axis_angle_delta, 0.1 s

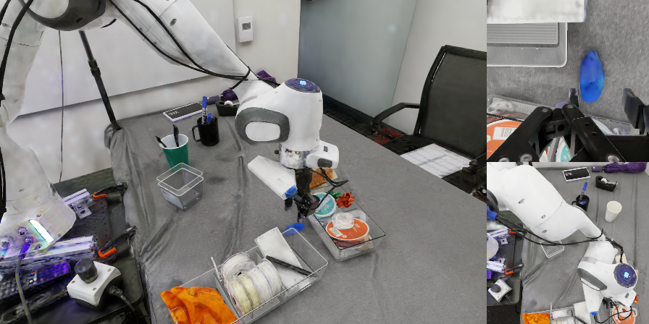R 592 -287 65, -1 0 -100, -6 100 0, 46. Camera 254 -734 610, 34 75 -57, 89 -45 -6

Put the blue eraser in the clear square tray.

position: -0.2 0.0 0.0; rotation: 0.01 0.92 0.38 1.2; gripper: 4.6
